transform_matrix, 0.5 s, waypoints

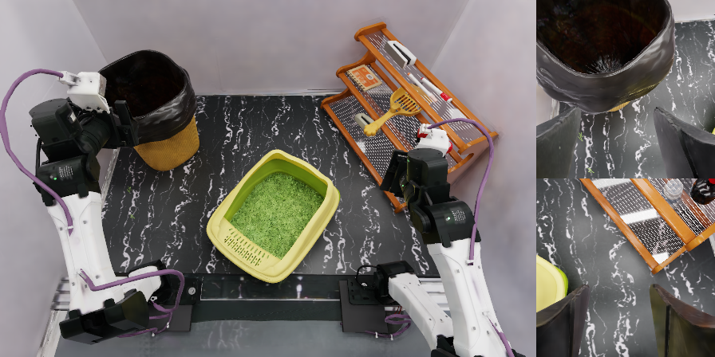R 221 -310 273, 83 -18 -53, -22 -98 0, 55. L 296 346 386, 94 -6 -33, -7 -100 0, 68. Camera -185 3 956, 50 1 -86, 1 -100 -1
right matrix: 0.512 -0.220 0.830 0.221 -0.120 -0.975 -0.185 -0.310 0.851 -0.005 -0.526 0.273; gripper: 0.055
left matrix: 0.324 -0.065 0.944 0.296 -0.024 -0.998 -0.061 0.346 0.946 -0.003 -0.325 0.386; gripper: 0.068

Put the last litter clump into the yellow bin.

right matrix: 0.510 -0.218 0.832 0.221 -0.118 -0.976 -0.184 -0.310 0.852 -0.004 -0.523 0.272; gripper: 0.056
left matrix: 0.321 -0.063 0.945 0.296 -0.023 -0.998 -0.058 0.346 0.947 -0.004 -0.322 0.385; gripper: 0.069
